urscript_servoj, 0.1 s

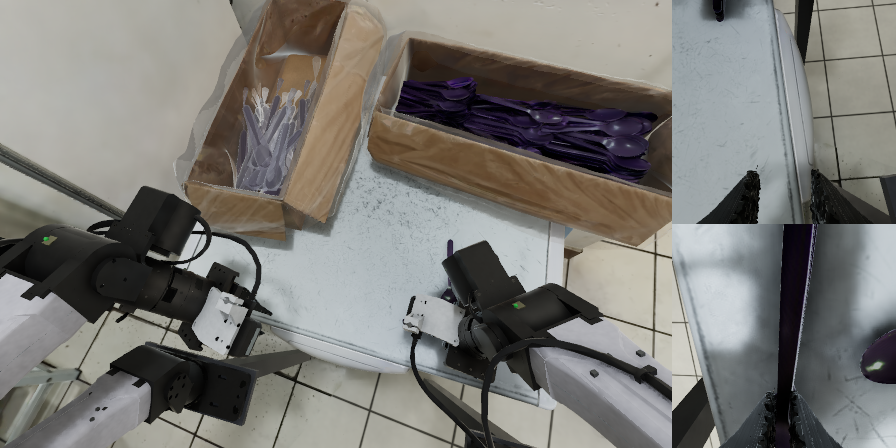R joints 34 88 37 -41 -7 -49, 158 -141 44, -9 7 -99, 98 -14 -10, 9. L joints -5 60 36 -68 39 96, 120 154 153, -8 -62 -78, -98 18 -4, 27. Camera 131 -10 613, 31 18 -93, 22 -97 -11
servoj([0.5949, 1.5410, 0.6497, -0.7152, -0.1214, -0.8472]) # right
rq_move(230) # right
servoj([-0.0929, 1.0458, 0.6326, -1.1803, 0.6773, 1.6753]) # left
rq_move(182) # left

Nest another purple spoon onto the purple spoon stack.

servoj([0.5965, 1.5477, 0.6415, -0.7026, -0.1187, -0.8467]) # right
rq_move(255) # right
rq_move(183) # left
